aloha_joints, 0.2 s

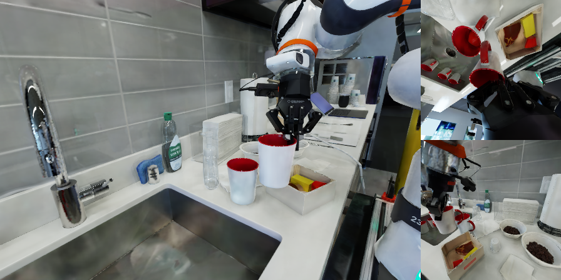R joints -132 76 112 -161 -42 97 -106, 255 -12 182, -18 34 -92, -73 -67 -10, 9. Camera 92 452 354, 65 -70 -31, -74 -67 -4
[-2.306, 1.324, 1.947, -2.812, -0.729, 1.689, -1.855, 0.10]

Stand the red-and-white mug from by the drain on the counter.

[-2.330, 1.268, 1.969, -2.824, -0.717, 1.719, -1.885, 0.00]
